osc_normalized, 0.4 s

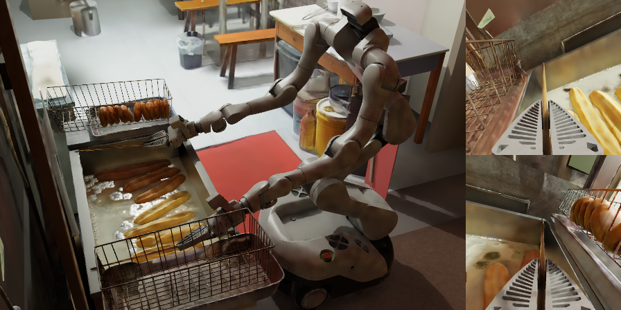R 808 -293 3, 92 -24 -31, -16 -95 27, 12. L 820 366 3, 94 14 -30, 0 -91 -41, 12. Base. Camera 1058 1522 1173, -28 -78 -56, -94 34 0

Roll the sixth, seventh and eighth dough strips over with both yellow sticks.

[-0.062, 0.057, 0.299, -0.035, 0.061, 0.059, 1.00, -0.060, -0.108, 0.274, 0.004, 0.038, -0.034, 1.00, 0.000, 0.000, 0.000]
